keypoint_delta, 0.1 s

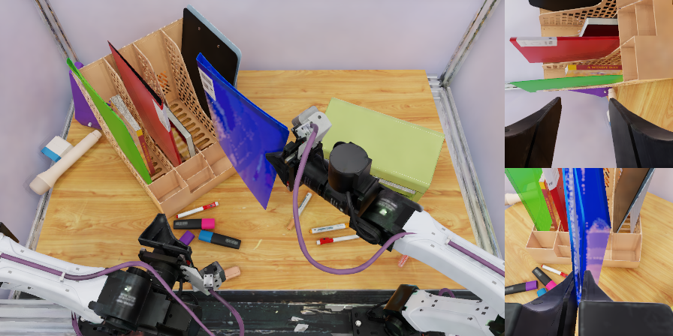R 33 663 424, -69 15 71, 72 8 68, 6. L -177 759 314, 28 19 94, 7 97 -22, 46. Camera 972, -1 86 51, 100 1 0

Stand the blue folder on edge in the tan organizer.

R480490533495484496485483490 L500500500500496501500505499
